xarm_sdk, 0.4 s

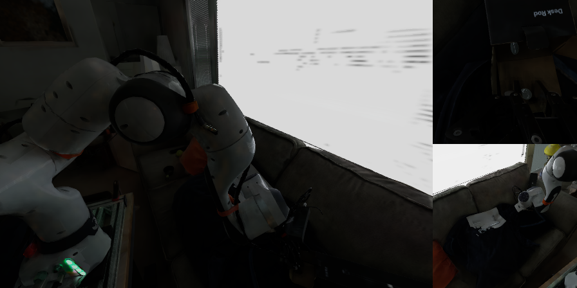R 643 -223 331, 34 -50 -80, -81 -59 3, 25. Camera 282 -447 969, 29 84 -46, 94 -34 -2
arm.set_servo_cartesian([643.2, -222.9, 331.0, 178.0, -37.1, -52.7])
arm.set_gripper_position(240)

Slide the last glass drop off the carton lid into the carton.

arm.set_servo_cartesian([643.4, -223.5, 331.1, 177.7, -37.4, -52.3])
arm.set_gripper_position(2)
